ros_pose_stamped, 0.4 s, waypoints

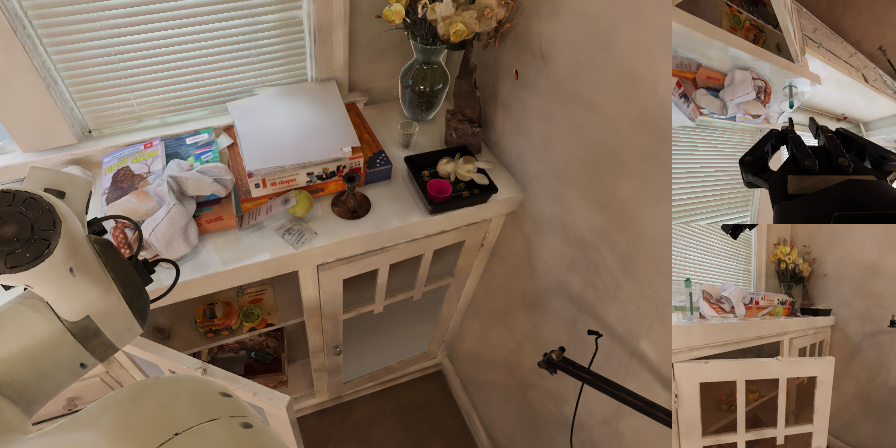R 708 139 239, 64 13 -75, -20 98 0, 34. Camera 168 -11 754, 55 -34 -76, -53 -85 -1
pose: {position: {x: 0.7077, y: 0.1391, z: 0.2387}, orientation: {x: -0.094, y: 0.932, z: 0.034, w: 0.349}}
gripper: {position: 0.0337}

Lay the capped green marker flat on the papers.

pose: {position: {x: 0.8237, y: 0.1618, z: 0.1389}, orientation: {x: -0.093, y: 0.957, z: 0.026, w: 0.275}}
gripper: {position: 0.0341}
